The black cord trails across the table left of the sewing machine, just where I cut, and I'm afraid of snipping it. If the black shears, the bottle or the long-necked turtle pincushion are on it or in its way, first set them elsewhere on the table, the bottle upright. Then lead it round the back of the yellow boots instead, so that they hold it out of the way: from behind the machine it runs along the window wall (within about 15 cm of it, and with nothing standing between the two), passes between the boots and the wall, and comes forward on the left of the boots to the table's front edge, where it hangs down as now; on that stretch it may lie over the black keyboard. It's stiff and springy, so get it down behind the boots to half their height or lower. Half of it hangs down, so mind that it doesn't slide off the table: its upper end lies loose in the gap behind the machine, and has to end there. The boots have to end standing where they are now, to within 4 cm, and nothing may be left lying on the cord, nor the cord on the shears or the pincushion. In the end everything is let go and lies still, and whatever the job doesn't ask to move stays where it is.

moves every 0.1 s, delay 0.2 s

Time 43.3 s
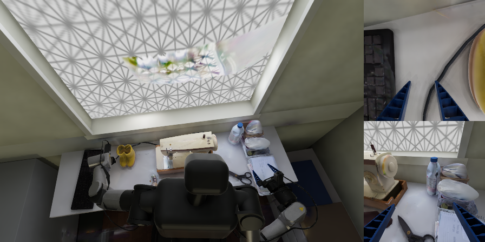C559 R610793345464529589593502537101e580777250 L358851379482592534598519502040e397757303

hold
hold
hold
hold
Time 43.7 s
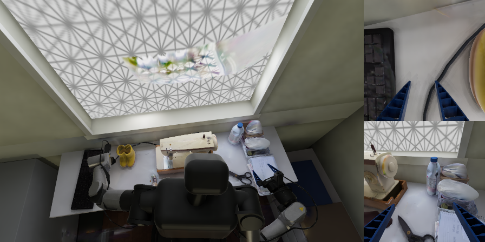C559 R610793345464529589593502537101e580777250 L358851378482592534598519502040e397757303

hold
L501499499e499500498
L503496496501499498500e497500491
L504490492503497497500e495499482
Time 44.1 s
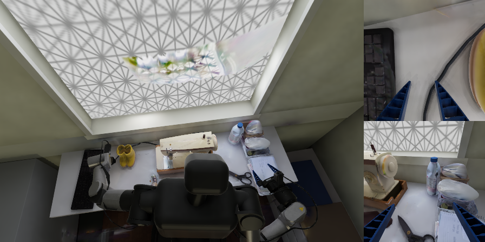C559 R610793345464529589593502537101e580777250 L358851379482592534598519503040e396757302

L504484487504496496500e493496473
L503476484504497496500e492494467
L501467481505497496500e492490462
L501459480505497497500e492486459
